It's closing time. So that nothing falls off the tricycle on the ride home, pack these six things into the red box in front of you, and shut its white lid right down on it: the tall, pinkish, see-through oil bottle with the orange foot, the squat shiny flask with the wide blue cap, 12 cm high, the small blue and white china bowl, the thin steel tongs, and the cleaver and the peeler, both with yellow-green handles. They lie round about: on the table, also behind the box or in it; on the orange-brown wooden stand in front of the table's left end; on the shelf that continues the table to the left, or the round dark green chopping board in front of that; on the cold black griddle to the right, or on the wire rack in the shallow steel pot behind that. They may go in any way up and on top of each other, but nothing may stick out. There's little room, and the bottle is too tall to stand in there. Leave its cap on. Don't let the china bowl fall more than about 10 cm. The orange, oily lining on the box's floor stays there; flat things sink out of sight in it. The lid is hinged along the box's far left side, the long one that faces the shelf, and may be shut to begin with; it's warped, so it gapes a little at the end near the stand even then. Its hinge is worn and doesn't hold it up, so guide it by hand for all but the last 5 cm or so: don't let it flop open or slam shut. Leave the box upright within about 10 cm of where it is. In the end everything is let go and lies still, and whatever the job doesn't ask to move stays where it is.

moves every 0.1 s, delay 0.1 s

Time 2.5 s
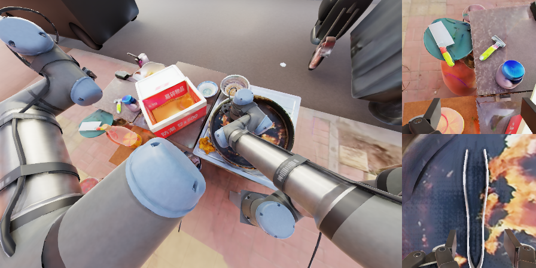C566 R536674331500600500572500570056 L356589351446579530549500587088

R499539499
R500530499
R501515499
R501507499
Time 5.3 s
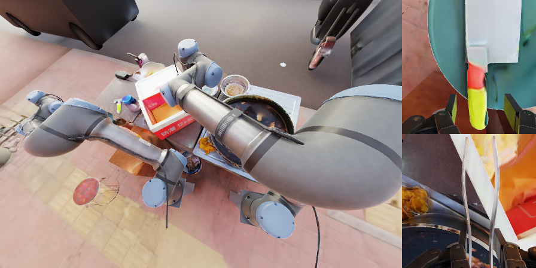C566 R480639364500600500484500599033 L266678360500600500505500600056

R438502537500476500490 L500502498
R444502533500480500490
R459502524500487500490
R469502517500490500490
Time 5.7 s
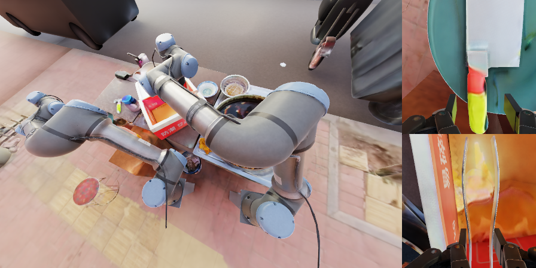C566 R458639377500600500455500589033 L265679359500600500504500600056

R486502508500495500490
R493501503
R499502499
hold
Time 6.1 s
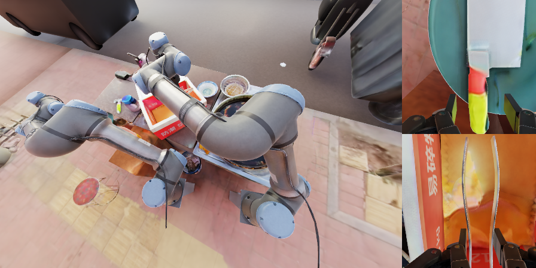C566 R452639380500600500449500586033 L265679359500600500504500600056

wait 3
R500514500 L500513501
R500527500 L499525501500501500500
R500548500 L499537501
R500558500 L499538501
R500566500 L500533501
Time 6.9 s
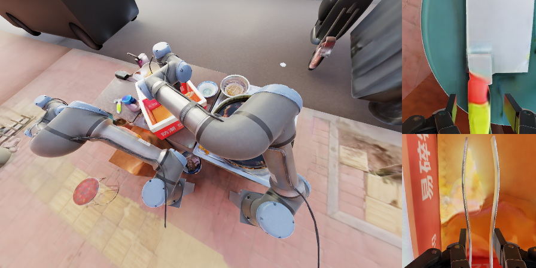C566 R452651380500600500449500586033 L265688359501600500505500600056

R500565500 L500525501
R500557500 L500513501
R500548500 L500505501
R500535500
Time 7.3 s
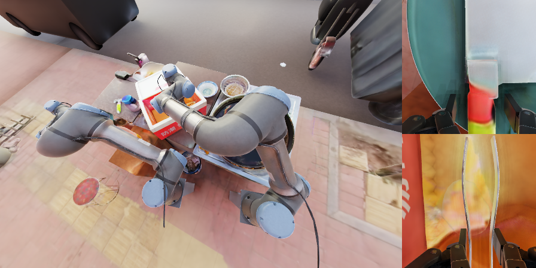C566 R452673380500600500449500586033 L265697359501600500505500600056

R500528500
R500514500
R500506500
R500500500500500500514
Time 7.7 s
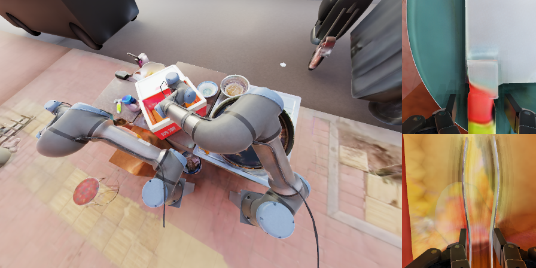C566 R452682380500600500449500586033 L265697359501600500505500600056

R500500500500500500514
R500499500500500500514
R500499500500500500511
hold
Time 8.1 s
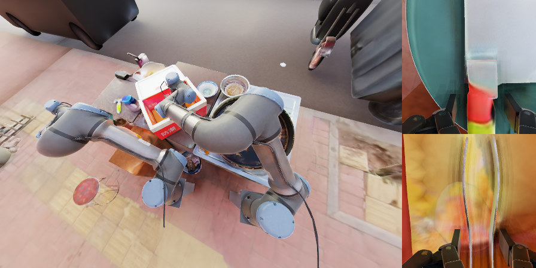C566 R452682380500600500449500586047 L265697359501600500505500600056

hold
hold
R500487500 L500500500500500500460
R500475500 L500500500500500500460
R507453498500501500500 L500499500500500500460
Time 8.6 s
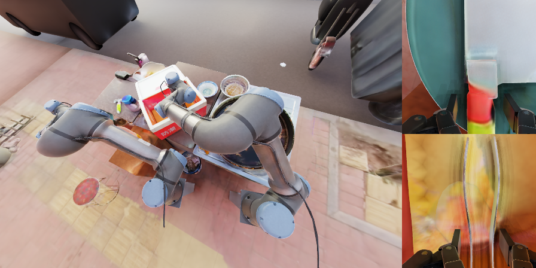C566 R452680380500600500449500586046 L265697359501600500505500600046

R513440496500502500500 L500500500500500500463
R521427494500503500500 L500500500500500500466
R524425493500504500500 L500500500500500501466
R532426490501505501500 L501487500500500501466
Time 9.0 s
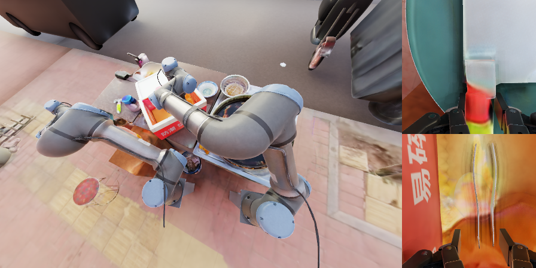C566 R457659378501600499451501587046 L265697360501600500505500600034

R539431487501507501500 L503474500
R551442482501509500540 L520458504500499500490
R559452479500511500540 L536451508500497500490
R568465476500513500540 L552446510500496500490
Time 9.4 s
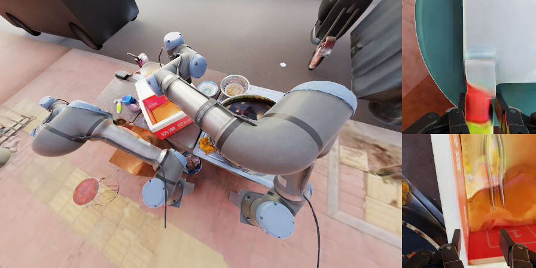C566 R472636373500600500459500591053 L269687360500600500504500600034

R571473475500514501528 L556444511500495500490
R573483473500515500514 L558442511500496500490
R574487474500515500500 L559442512500495500490
R575491474500515500500 L561445512500495500490
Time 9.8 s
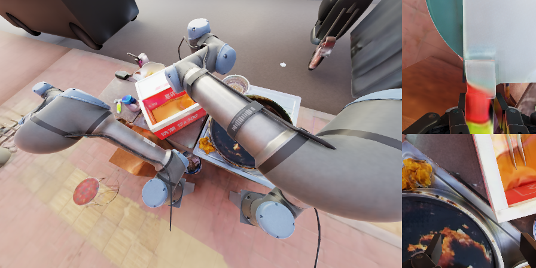C566 R498627363500600500475500597087 L289667364500600500499500600034

R575492474500515500500 L564448513500494500490
R574493473500514500500 L567454513500494500490
R574493473500514500500 L570459514500493500490
R575494473501513500500 L574468514500492500490
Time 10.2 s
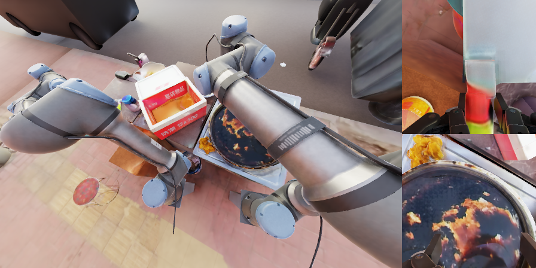C566 R525624354500600499494501600087 L313649369500600500492501600034

R575495473501513501500 L577473515500491500490
R575496473501512501500 L579482515501491500490
R575497473500511500500 L580487516501490500490
R569499474500509500500 L580494516500490500490
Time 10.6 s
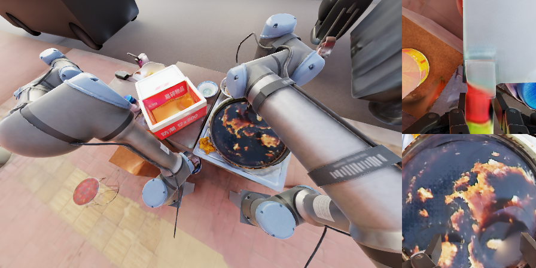C566 R552622344500600500510500600087 L341640375500600500481500598034

R564500476500507500500 L580497516500489500490
R548500482500505500500 L580500516500490501490
R535499487500504500500 L580500515500490501490
R517500494 L581500516500491500490
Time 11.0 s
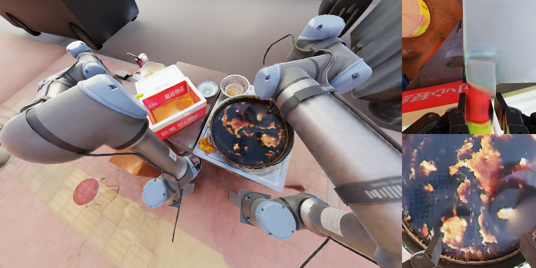C566 R574622337500600500518500598087 L370639381500600500468500595034

R508500497 L580499515500491500490
L581499516500492500490
L580499516500493500490
L580500516500494500490
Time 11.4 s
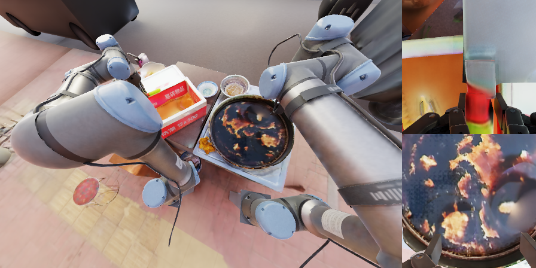C566 R577622335500600500519500598087 L400639387500600500458500591034

L580500515500494500490
L576500515500494500490
L570501514500495500490
L553501511500496500490
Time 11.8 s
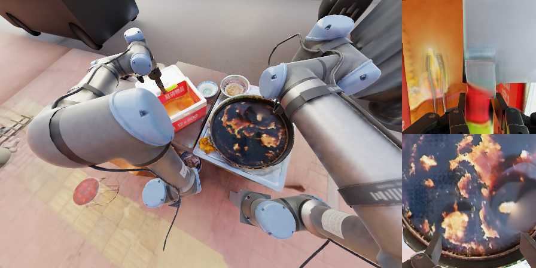C566 R577622335500600500519500598087 L428639392500600500451500587034

L539501508
L518501504
L508501502
hold
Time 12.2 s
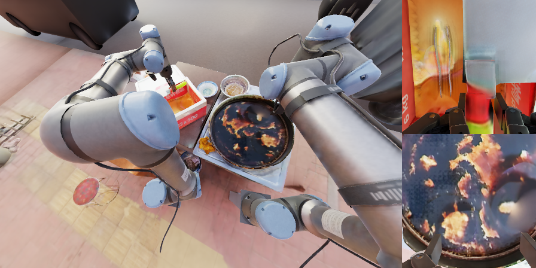C566 R577622335500600500519500598087 L441639395500600500449500586034

hold
L500514500
L500528500
L500549500
L500559500
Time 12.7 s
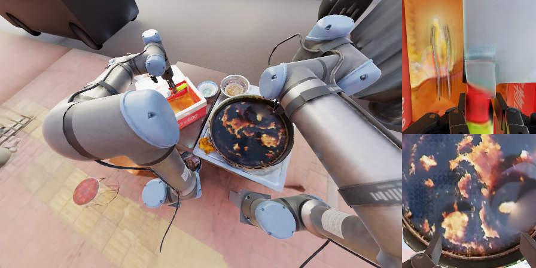C566 R577622335500600500519500598087 L441645395500600500449500586034

L500567499
L500567499
L500559499
L500550499
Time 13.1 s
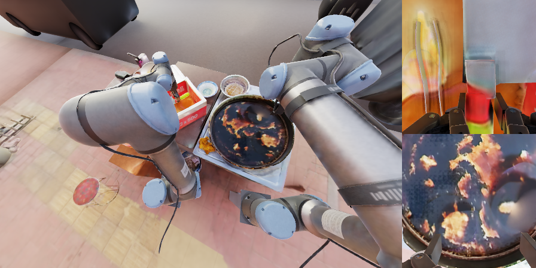C566 R577622335500600500519500598087 L441668395500600500449500586034

L500536499
L500529499
L500515500
L500507500
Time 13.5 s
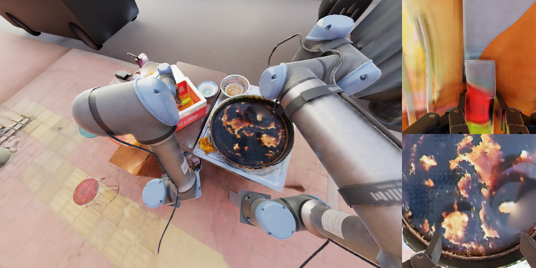C566 R577622335500600500519500598087 L441681395500600500449500586034

L500501500500500500514
L500501500500500500514
L500501500500500500514
L500501499500500500508
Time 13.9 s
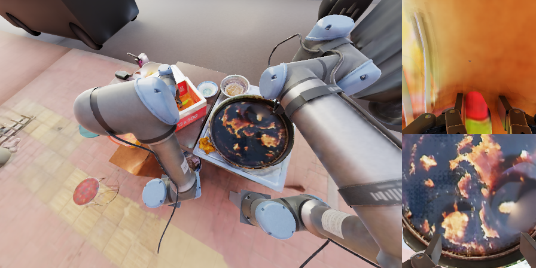C566 R577622335500600500519500598087 L441681395500600500449500586044

hold
hold
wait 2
L499488500
L499476499
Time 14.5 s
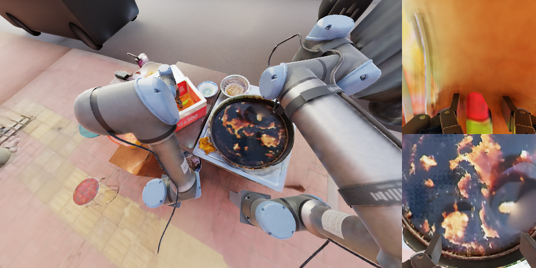C566 R577622335500600500519500598087 L441681395500600500449500586048

L487465491501500498500
L476463483502500496500
L460461471503501493500
L454460465504501492500
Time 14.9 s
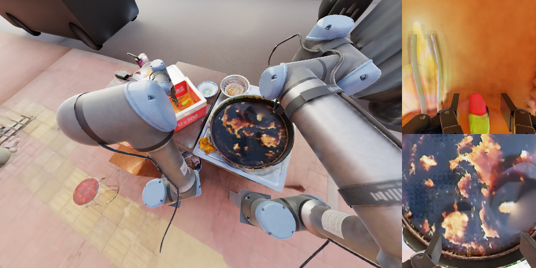C566 R577622335500600500519500598087 L436670391503600501449501586048

L448458460505501491500
L448458460506501491500
L448456461506502490518
L449456461506502489518
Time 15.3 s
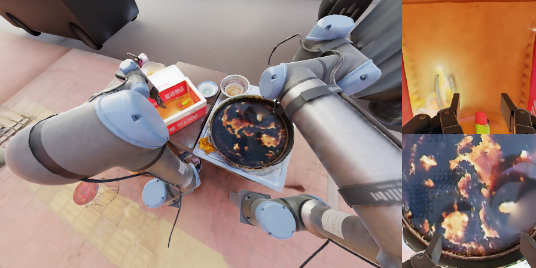C566 R577622335500600500519500598087 L418655377515599507451501587049

L450455461506502488517
L449455461507502487500
L449454462508502487500
L449454462508502486500
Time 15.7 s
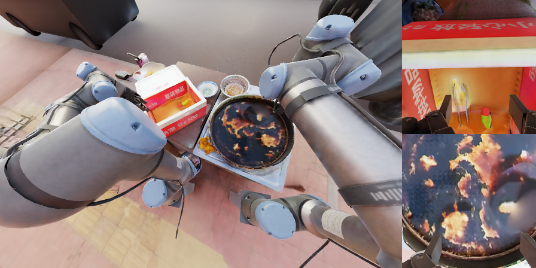C566 R577622335500600500519500598087 L399640362530594514454502589066

L448457461507502487500
L446460460507502486500
L444469458507502487500
L441476456507502487500
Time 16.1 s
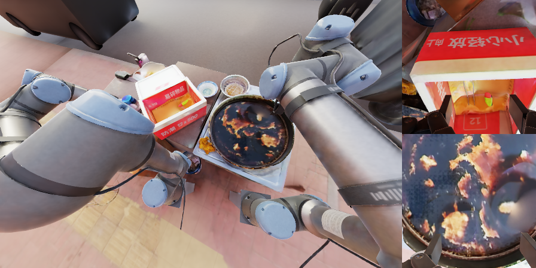C566 R577622335500600500519500598087 L380625348547586521456502590066

L440492455506502489500
L439502454506502489500
L445512457505502491500
L449513461504501493500
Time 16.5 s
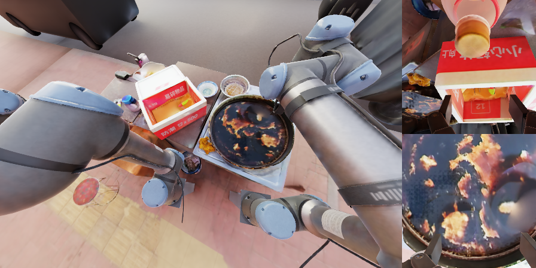C566 R577622335500600500519500598087 L359622331559576526459501591066

L463512471503501495500
L471509479502501496500
L486504490
L494502495
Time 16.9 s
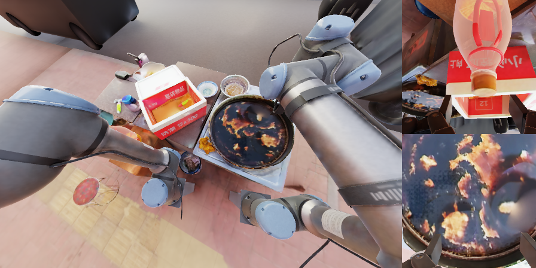C566 R577622335500600500519500598087 L346626321565571528460500592066

hold
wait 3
L505508506
L511517512
L518524516
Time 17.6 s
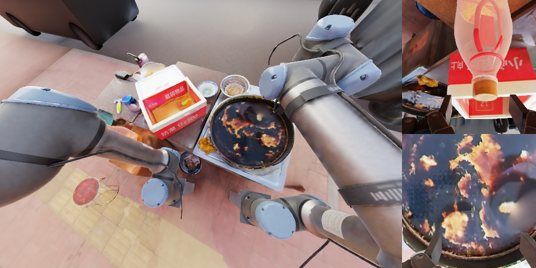C566 R577622335500600500519500598087 L346628322565571528460500592066

L520524515
L519521511
L516516508
L509508504
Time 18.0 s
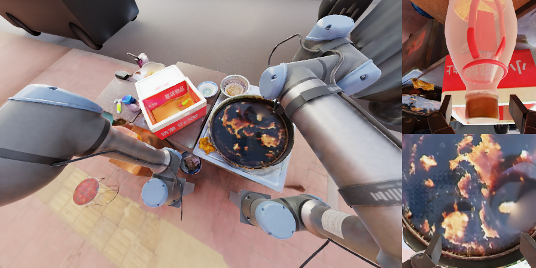C566 R577622335500600500519500598087 L352636326565571528460500592066

L504503503
hold
hold
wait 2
L500500500500500500460
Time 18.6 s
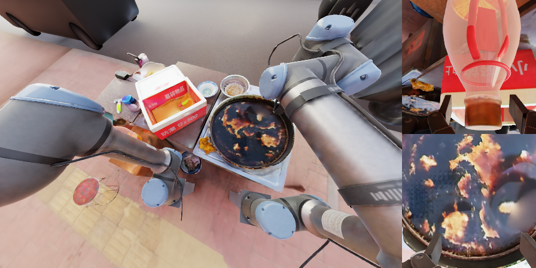C566 R577622335500600500519500598087 L354637327565571528460500592066

L500500500500500500460
L500500500500500500460
L500500500500500500460
L500500499500500500461
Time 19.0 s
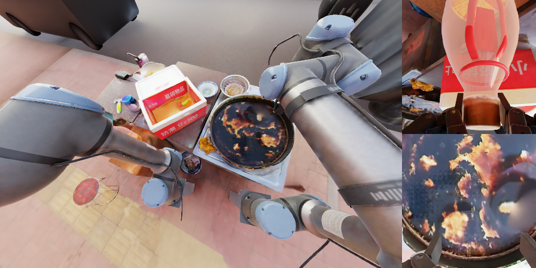C566 R577622335500600500519500598087 L354637327565571528460500592039

L500500499500500500461
L500487500500500500461
L501475500
L509455508499499501490
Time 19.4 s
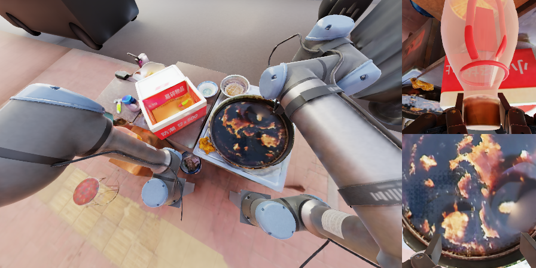C566 R577622335500600500519500598087 L354635327565570528460500592039

L519446516499499502490
L527435523499499503490
L529432524499499503490
L530430526499498503490
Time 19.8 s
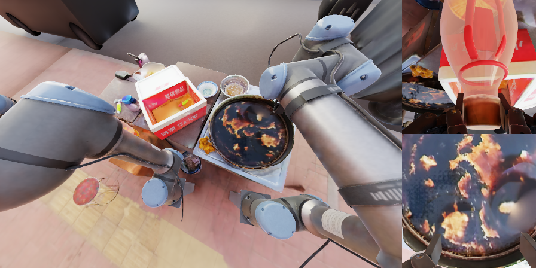C566 R577622335500600500519500598087 L361616333563572528459501591039

L531431527499498503490
L535434529499498504490
L538436531498499505490
L543442535497498506490
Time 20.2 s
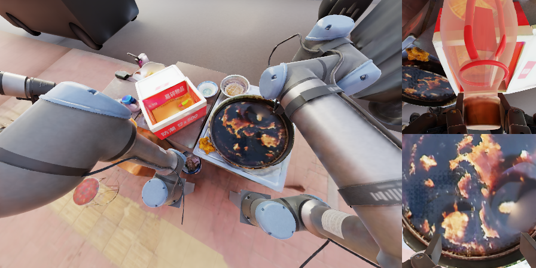C566 R577622335500600500519500598087 L373591342560575528457501590039

L546447538497498507490
L552458543497497508490
L555466546497497508490
L559477548496496508490
